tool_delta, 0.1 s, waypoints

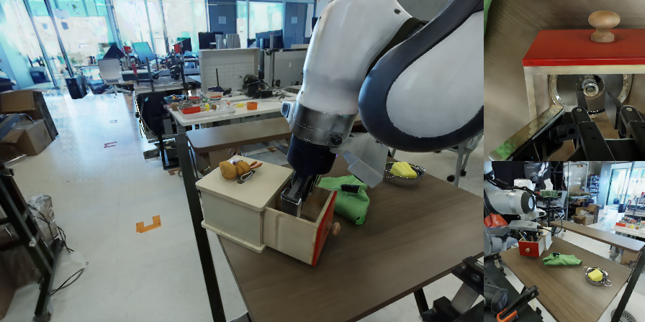R 90 296 359, -13 99 9, -53 1 -85, 27. Camera 353, -1 45 89, 100 3 0

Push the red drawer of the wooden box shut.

R502503429500500500501
